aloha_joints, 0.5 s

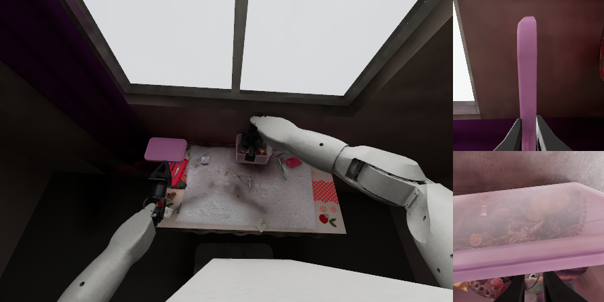R joints -50 -24 83 64 49 31 57, 604 -55 64, 4 4 -100, 16 99 5, 15. L joints -21 37 -19 -92 -54 14 -31, 477 322 147, 100 -5 -1, -1 0 -100, 11. Torso joints -170. Base. Head 0 62. Camera 160 60 878, 47 0 -89, 1 -100 1
[-0.363, 0.644, -0.340, -1.606, -0.936, 0.250, -0.533, 0.13, -0.877, -0.410, 1.447, 1.117, 0.848, 0.549, 1.002, 0.17, -0.170, 0.000, 0.000, 0.000, -0.001, 1.077]

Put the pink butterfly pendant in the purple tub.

[-0.363, 0.644, -0.340, -1.606, -0.936, 0.250, -0.533, 0.00, -0.877, -0.410, 1.447, 1.113, 0.848, 0.552, 1.003, 0.16, -0.170, 0.000, 0.000, 0.000, 0.000, 1.076]
